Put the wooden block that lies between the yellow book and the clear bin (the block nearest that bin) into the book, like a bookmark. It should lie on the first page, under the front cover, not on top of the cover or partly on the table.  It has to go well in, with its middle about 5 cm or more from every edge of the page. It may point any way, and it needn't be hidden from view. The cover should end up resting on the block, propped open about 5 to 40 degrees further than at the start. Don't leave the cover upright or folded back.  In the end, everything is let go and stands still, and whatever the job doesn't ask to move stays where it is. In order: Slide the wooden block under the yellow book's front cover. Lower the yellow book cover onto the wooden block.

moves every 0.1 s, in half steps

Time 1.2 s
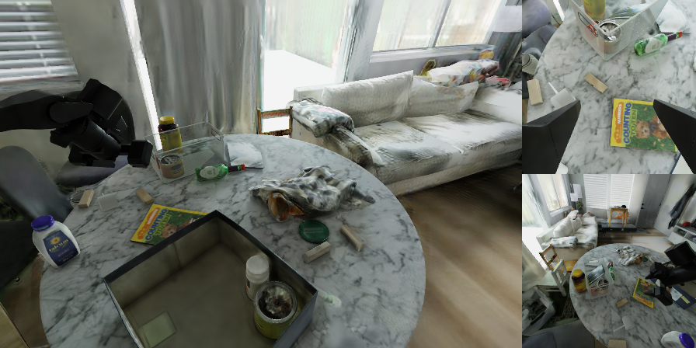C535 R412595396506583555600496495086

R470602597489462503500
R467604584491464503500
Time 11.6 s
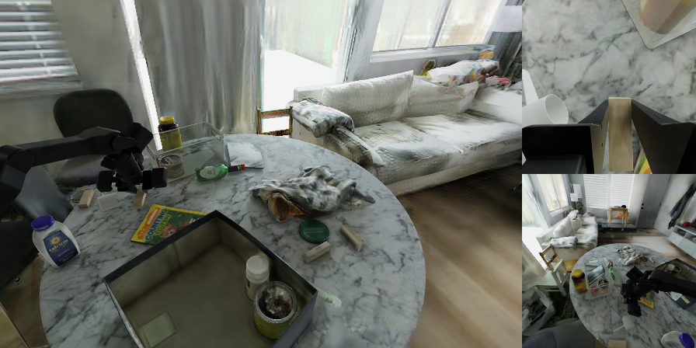C535 R405629411491592538598502518020

R501478498
R498492499
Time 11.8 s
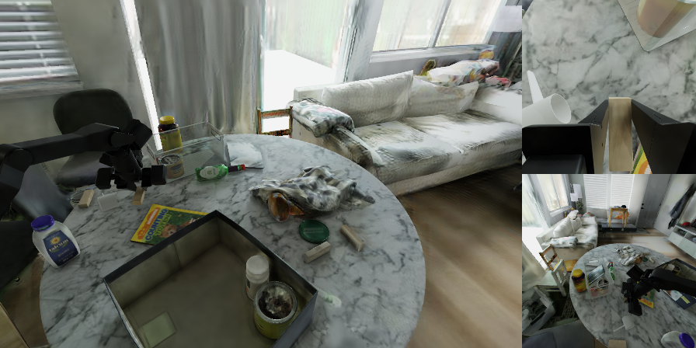C535 R405627411491592538598502518020

hold
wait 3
R505498504503502499500
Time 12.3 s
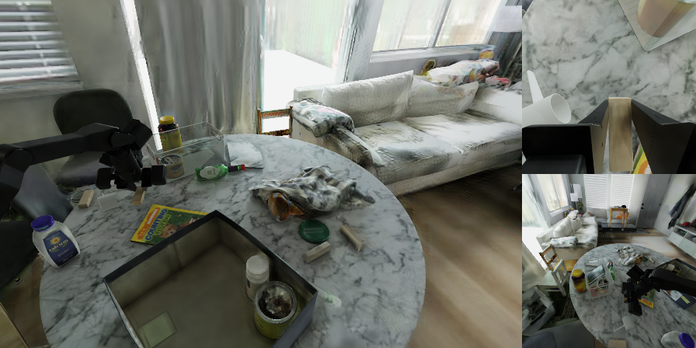C535 R405627411491592538598502518020

R522494509511510499500
R539488516519520500500
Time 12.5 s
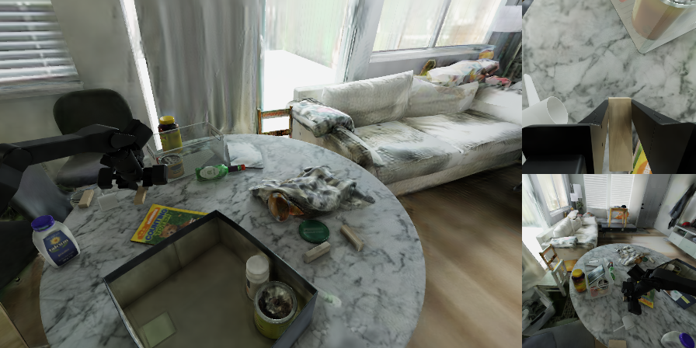C535 R407626412493590542599501514020

R557482520525528500500
R565474520532530499500
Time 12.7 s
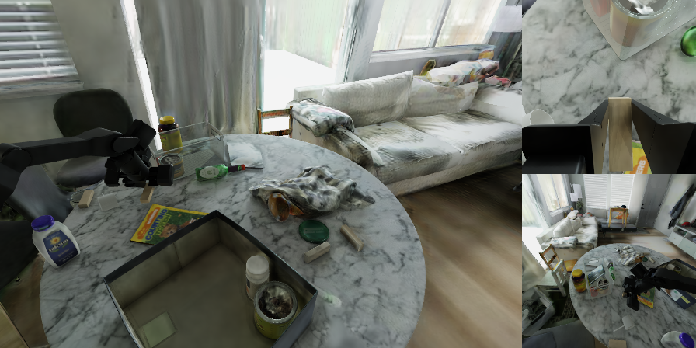C535 R411625413497587549600501506020

R566470516534530500500
R560470510531528501500
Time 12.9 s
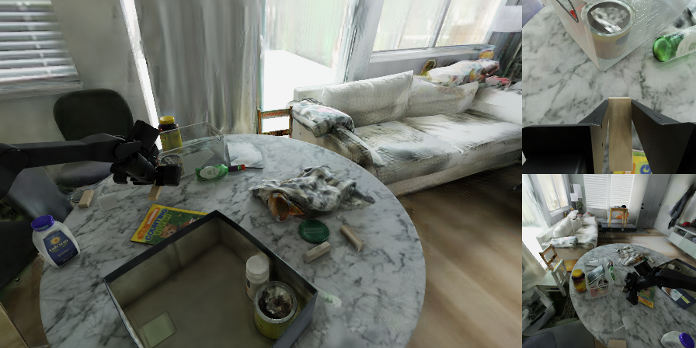C535 R420622416505579561600500492020

R546474506525522501500
R529482503515514500500
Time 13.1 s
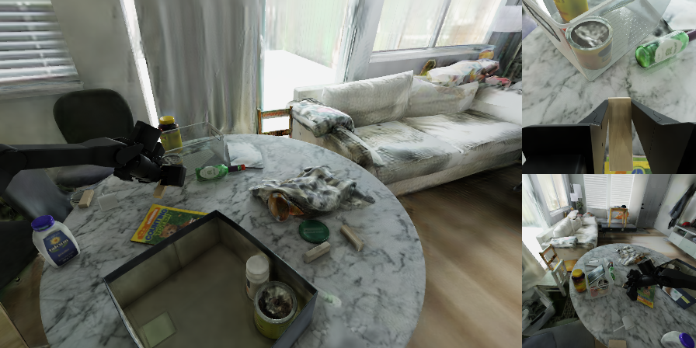C535 R424620416509575566599501485020

R512492502506506500500
R500498500
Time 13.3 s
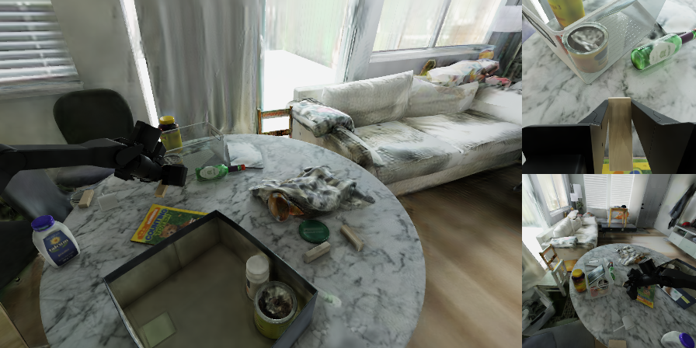C535 R425619416510574567599501484020

R501500498
hold
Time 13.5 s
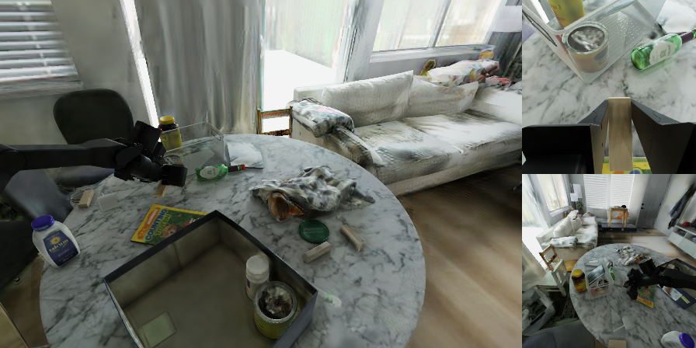C535 R425619416510574567599501484020

hold
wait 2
R501510504504500499500
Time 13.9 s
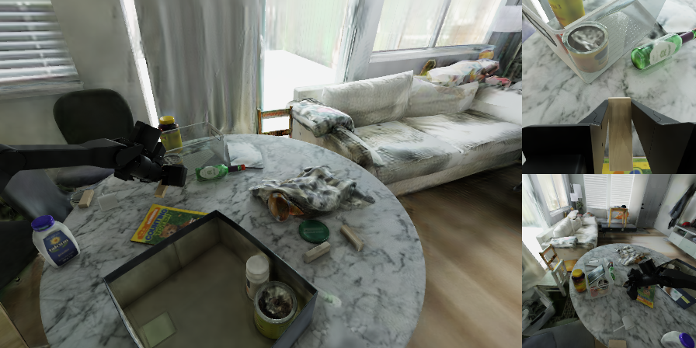C535 R425619416510574567599501484020

R504520508509498499500
R505520506506498500500
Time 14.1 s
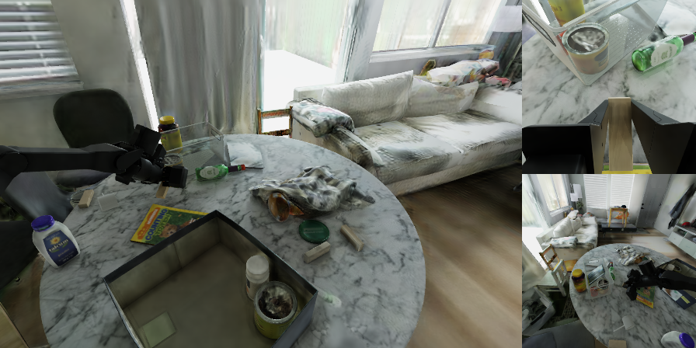C535 R425621417510571570599501484020

R503524503506500500500
R503526503509500499500
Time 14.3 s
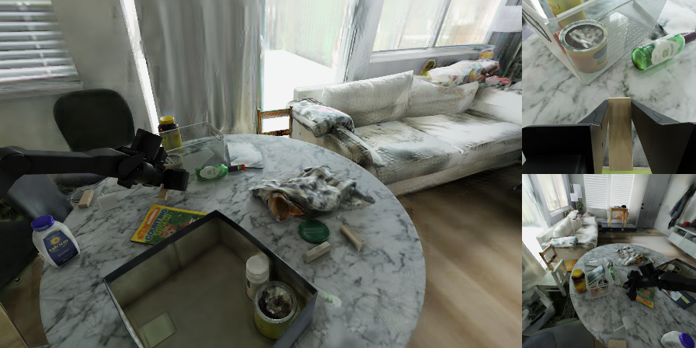C535 R426623417510569571599501484020

R501518503507500498500
R503518499506500500500
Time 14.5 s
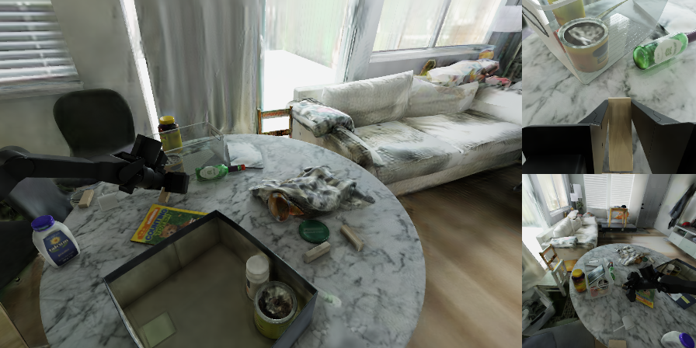C535 R426625418510568573599501485020

R501520498506500500500
R500520492506500500500
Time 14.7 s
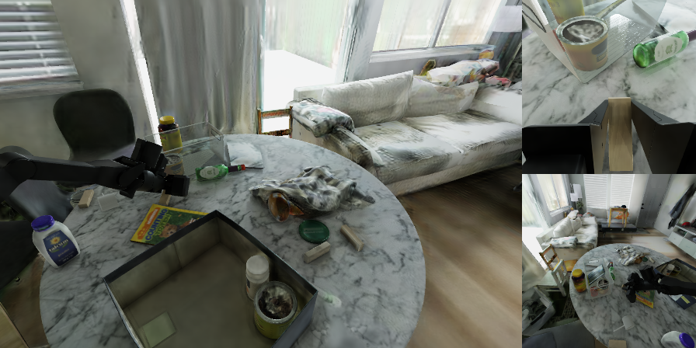C535 R426627417511566575599501485020

R500512487
R497506484
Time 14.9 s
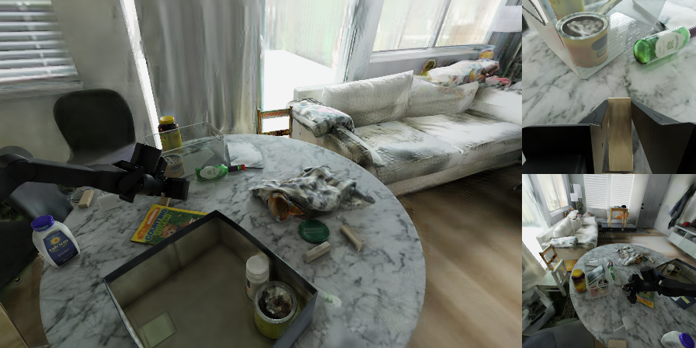C535 R425628416510565575599502485020

R497502482
R499496483
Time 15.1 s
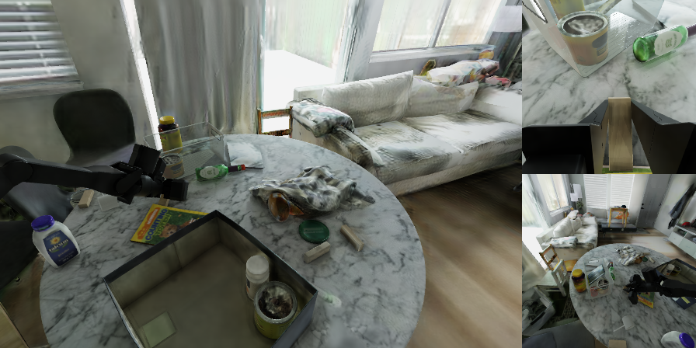C535 R425628414510565575599502485020

R502490482
R503486482489500501500
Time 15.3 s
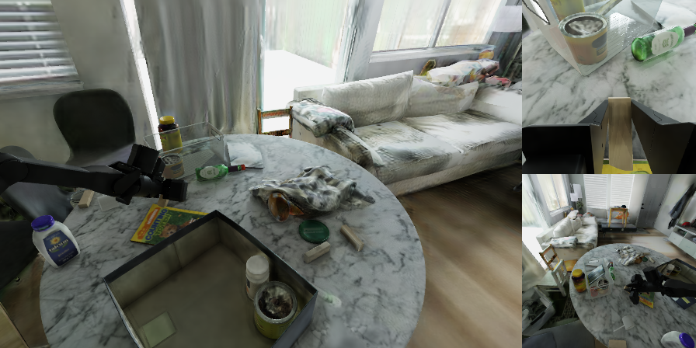C535 R425627413510565575599502485020

R505484478482500503500
R507478477476502503500
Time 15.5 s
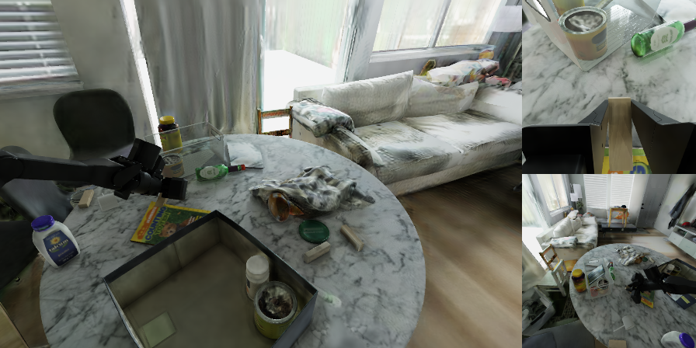C535 R425625410509571570599502485020

R509480478472502504500
R507486485478500504500
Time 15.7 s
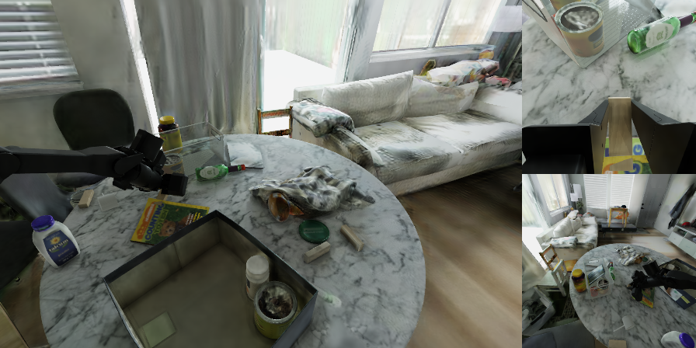C535 R426622409509577563599502484020

R505490483478500504500
R507490479474500502500
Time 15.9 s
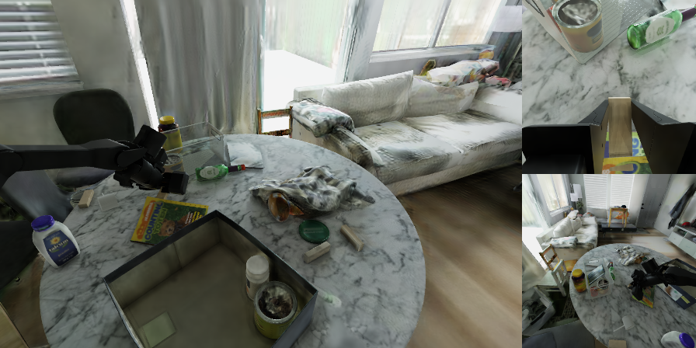C535 R427622408508580560599502484020

R510486482479500502500
R508488482483500501500
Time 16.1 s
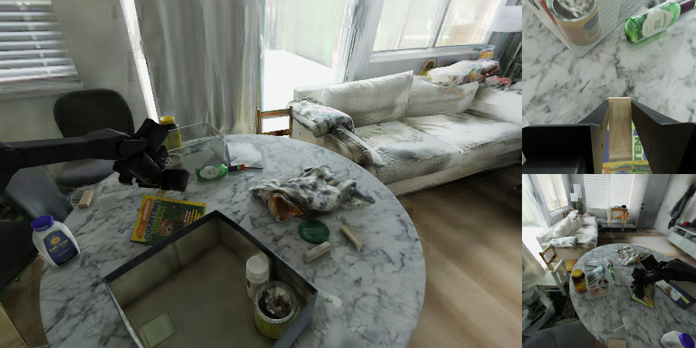C535 R428620405507586551599501484020

R509488478484500499500
R509490478484500497500
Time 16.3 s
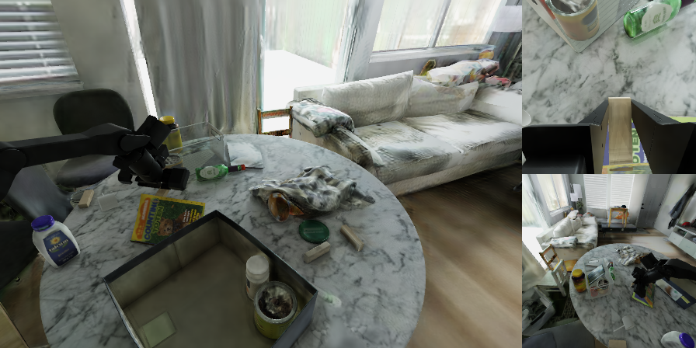C535 R428618403507588546599500485020

R507490477486500498500
R505494476488500498500
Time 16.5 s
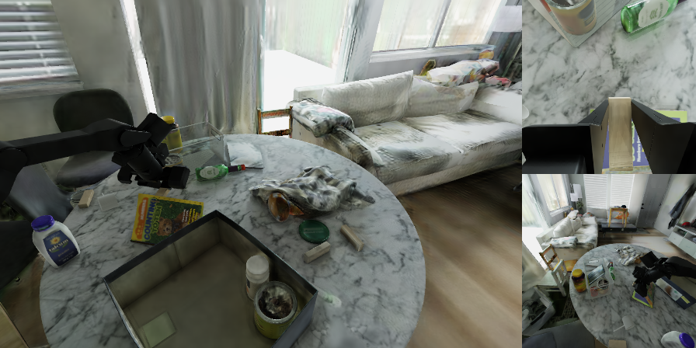C535 R429617401508590542599499485020

R505494476488500498500
R507496485492500498500
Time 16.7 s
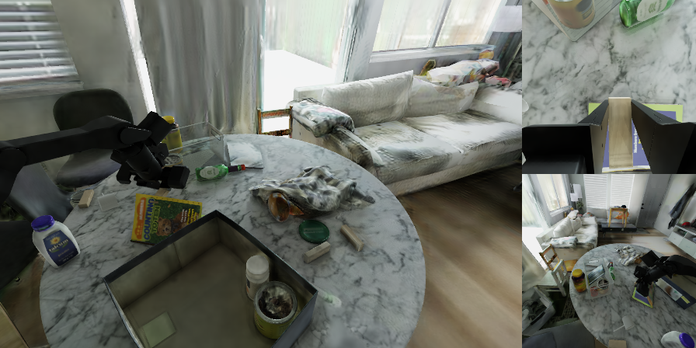C535 R430616399509592539599497485020

R504498487494500498500
R503502482492502498500
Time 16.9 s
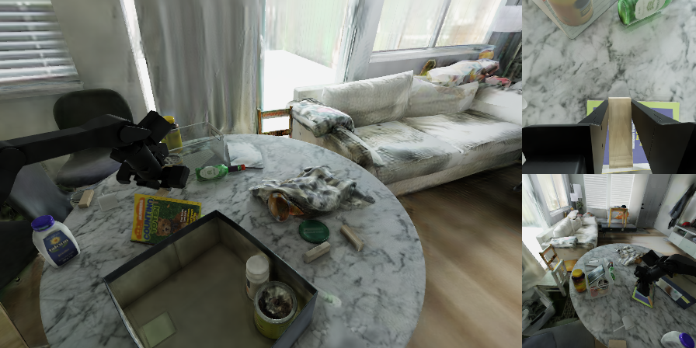C535 R430616398509592537599497485020

R504502480490502497500
R505500483492500498500
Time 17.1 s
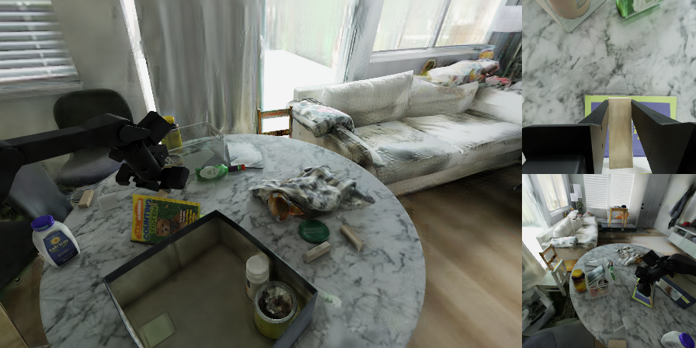C535 R430616396510593534599495485020

R504500489
R501502490496500501500
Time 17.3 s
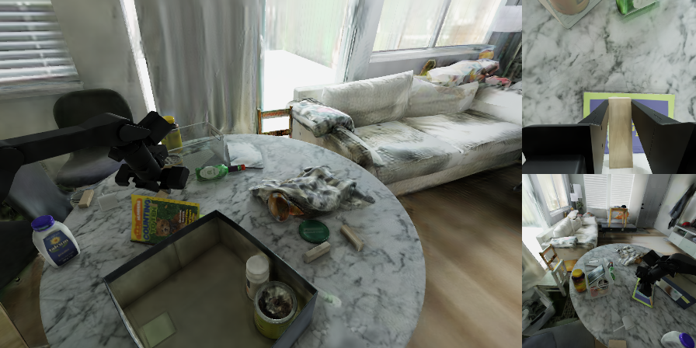C535 R431616395510594533599494485020

R500504487494502500500
R501502490494500498500
